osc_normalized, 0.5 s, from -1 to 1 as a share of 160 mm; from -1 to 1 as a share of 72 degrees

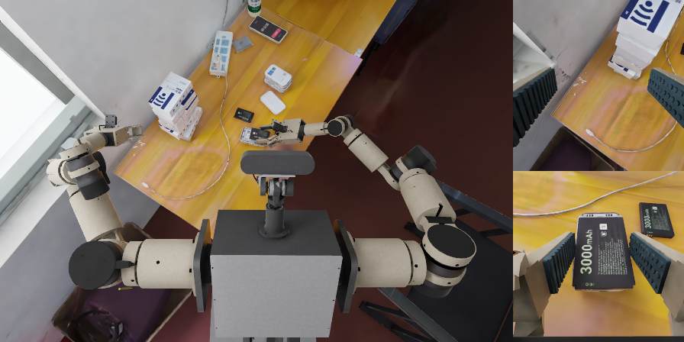R 490 19 59, 18 78 -60, 97 -23 -1, 48. L 410 447 291, 57 1 -82, 2 -100 1, 76. Camera -20 50 1215, 30 -1 -95, 0 -100 1

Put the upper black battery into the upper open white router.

[0.033, 0.140, -0.091, -0.008, -0.011, -0.007, -0.13, 0.000, 0.000, 0.000, 0.000, 0.000, 0.000, -1.00]
